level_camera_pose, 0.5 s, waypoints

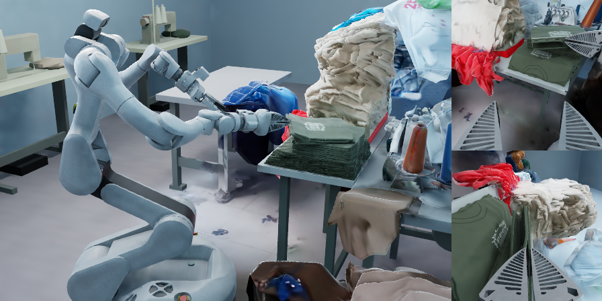R 248 621 2048, 80 17 57, 20 -98 0, 5. L -15 625 2211, 76 65 -1, -2 1 -100, 119. Base. Camera 806, 0 34 94, 100 0 0
R562655762580517557520402500005 L496656803576565499498501400119 B500500500

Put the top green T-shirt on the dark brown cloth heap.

R563652762580520557524403500000
